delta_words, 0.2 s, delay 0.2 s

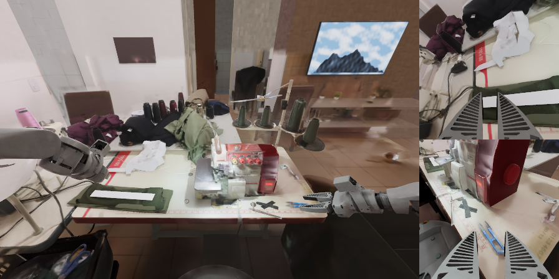R 408 607 491, -59 64 49, 63 0 77, 59. L -457 489 541, -31 73 60, 89 44 -8, 29. Base. Camera 645, 0 51 86, 100 1 0

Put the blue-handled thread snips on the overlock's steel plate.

R left 6 down 3 away 6 tipaway 0 open 7 L tipaway 0 open 1 B500500500
